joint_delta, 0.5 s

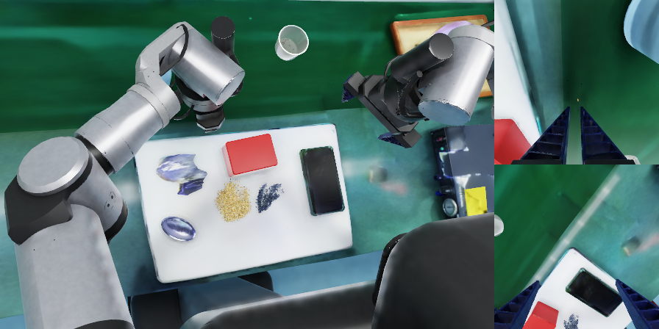R joints -59 -74 54 -117 -74 86 19, 340 -275 135, 11 -14 -98, -77 -64 0, 103. L joints -61 23 -53 -66 62 74 -53, 412 9 0, 1 -17 -98, 100 8 0, 16. Camera 168 185 850, 13 -27 -95, -13 -96 26

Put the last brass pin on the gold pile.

R500500500500500500500501 L507497498517498486514499
